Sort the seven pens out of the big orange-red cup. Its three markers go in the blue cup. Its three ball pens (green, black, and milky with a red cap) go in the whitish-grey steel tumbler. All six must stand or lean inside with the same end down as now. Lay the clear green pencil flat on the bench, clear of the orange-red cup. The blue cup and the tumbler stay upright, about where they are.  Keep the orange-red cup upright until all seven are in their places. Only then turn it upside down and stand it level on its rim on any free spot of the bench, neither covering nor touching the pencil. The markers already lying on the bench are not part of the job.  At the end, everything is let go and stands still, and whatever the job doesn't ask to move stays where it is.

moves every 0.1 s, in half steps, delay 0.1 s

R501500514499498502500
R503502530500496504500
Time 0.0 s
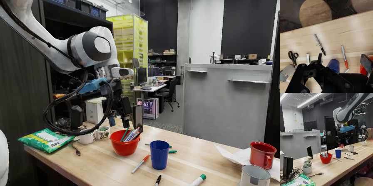C511 R481563390519597484438525575087e409456306

R506504567498492511500
R510504604497488517500
R516506645497484524500
R516510671493482531500
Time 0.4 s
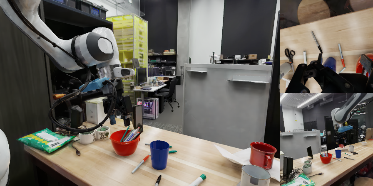C511 R481563397518597485435523572087e413455311

R520518685491480534500
R520522692488480535500
R519528693488480535483
R519532693488480535483
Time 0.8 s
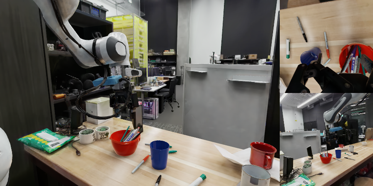C511 R484565423506599484425515564084e430458333

R519534689491482534461
R520536685492482533472
R519532663492484528460
R516530645494486525467
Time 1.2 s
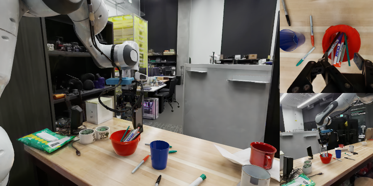C511 R486571447494598481418507557052e445468353

R512520612495490520472
R508510587497492517482
R505500554497496512492
R503490534499498509500
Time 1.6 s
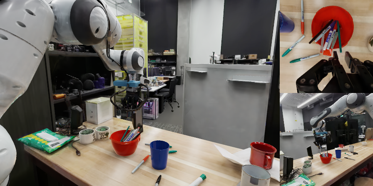C511 R487576460489597479416502554024e452479365

R499486521499498506500
R497484512
R495484509
R495488509
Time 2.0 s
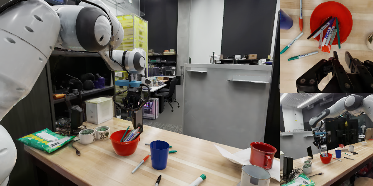C511 R488575462488597478415502553024e453482368

R496492507
R499496506
hold
hold
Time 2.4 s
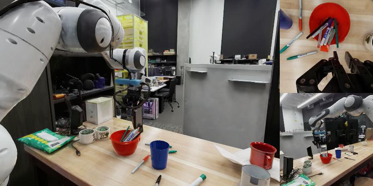C511 R487574463486597478415500553024e453483368

hold
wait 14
R498514496
R496530495499500502500
R495558492496500502500
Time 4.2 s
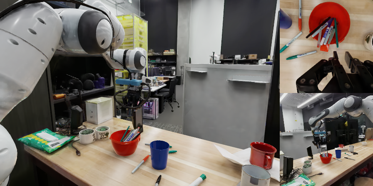C511 R487575463486596478415500553024e454484369

R492584493
R492588493
R492584493500502500500
R495564490
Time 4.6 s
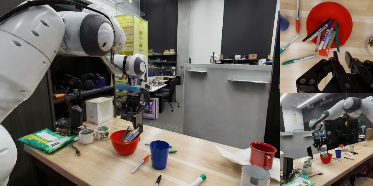C511 R485584461484595475415500552024e454485370

R494546487
R499530490
R501518494
R505512496
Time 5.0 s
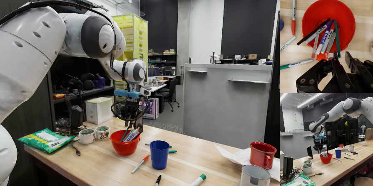C511 R484589459484595474415500552024e455486370

R507508497
R507506497
R507506497
R505506496
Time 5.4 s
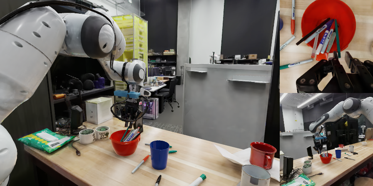C511 R484589459484595475415499552024e455486370

R503502495
R500500496501502498476
R499498497500500500476
R500498500500500500479
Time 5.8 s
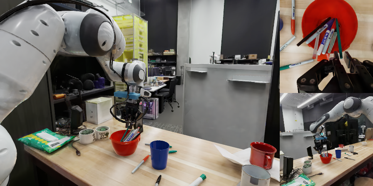C511 R485590459485596476415500553015e454485370

R499498502500500500490
R501486505500500500494
R505472508500500500494
R508442507502506497494
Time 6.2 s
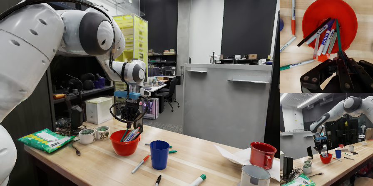C511 R485589459485596476415500553006e454483369

R509418505504512493494
R511382497507524485494
R511358486510534480494
R508344472512540477494
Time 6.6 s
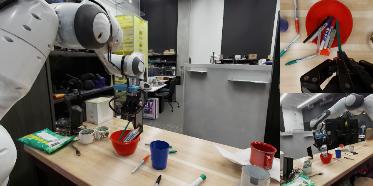C511 R488576461490598482421503562006e451478364

R504340465513542475494
R514348453514542473494
R526360445514542473494
R566398421513538475494
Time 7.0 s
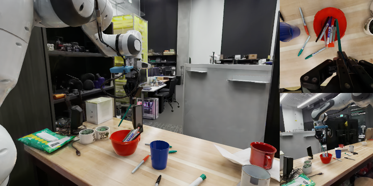C511 R490551456500600491437506578006e444468353

R602432400513534475494
R633468384509528477494
R646490373508526479494
R649500373507522481494
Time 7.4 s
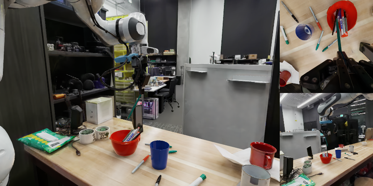C511 R507541441509600498453506588006e439461341

R647500376506520483494
R643496378506516483494
R644492381506514483494
R645490384504512481494
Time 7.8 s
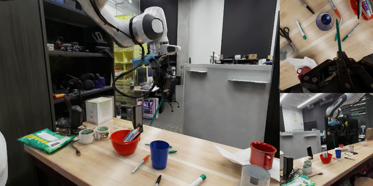C511 R530541422517599501467505594006e439459334

R646490385504512481494
R647490388503512483494
R649492389503512483494
R650492390503514483494
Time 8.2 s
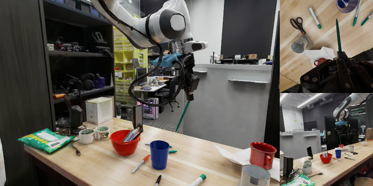C511 R552540403525597503479502598006e441458330

R654494392503514483494
R657502398502512485494
R660506405501512487494
R651520423502508489494
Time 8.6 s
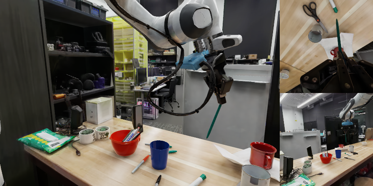C511 R570538385533594503489500599006e444459328

R644532439501504491494
R628548458
R618560471
R597554486497494501494
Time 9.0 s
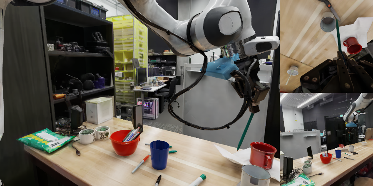C511 R588543370537593503495499600006e453462329

R581546497497492501494
R559528510497492501494
R545512518496490500494
R534504521497490498494
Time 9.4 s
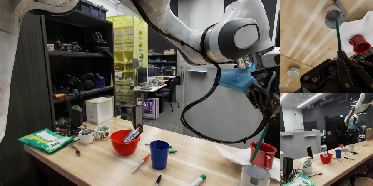C511 R594548367537593503496499600006e459465331

R530502520498492499494
R525504520497492501494
R524504519497492501494
R522504518497492501494
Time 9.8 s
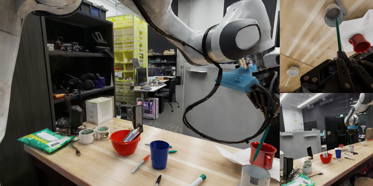C511 R596549368537593503494499600006e460466332

R519500516
R512496512
R504492505
R498492499
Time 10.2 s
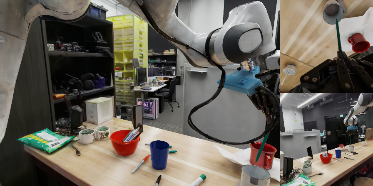C511 R599550370538593503492500600006e463468333

R493494496
R493496496
R493500496
R493500496
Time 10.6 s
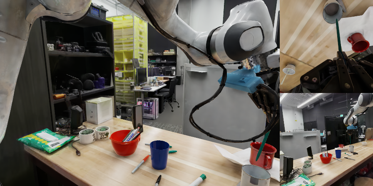C511 R599549370537593503492500600006e463468333

R495500497
R494498499
R494498499
R494498499
R494498499
R494498499
R494500499
R494500499
